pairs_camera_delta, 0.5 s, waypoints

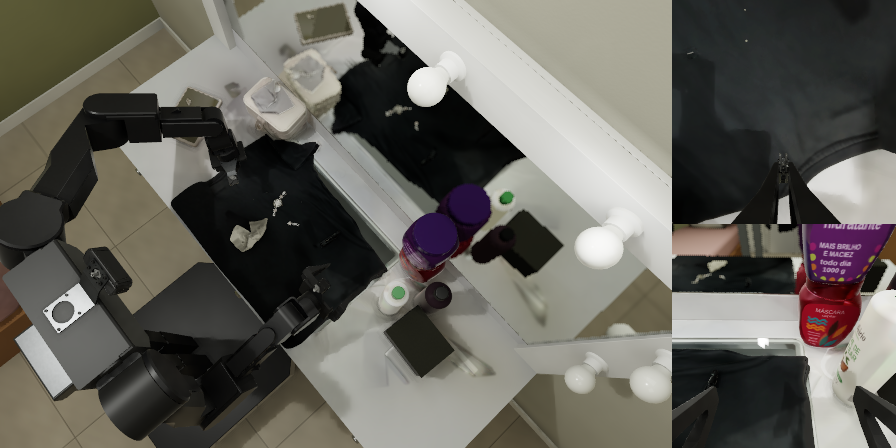R 8 150 1206, 71 -47 52, 65 72 -24, 99. L -315 -169 1423, 3 39 92, -96 27 -8, 7. Camera 1367, 0 -29 -96

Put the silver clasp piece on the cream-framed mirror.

L: position x=-2 y=-2 z=-1 rotation rx=+0.0 ry=+0.0 rz=-0.1 grip=-7
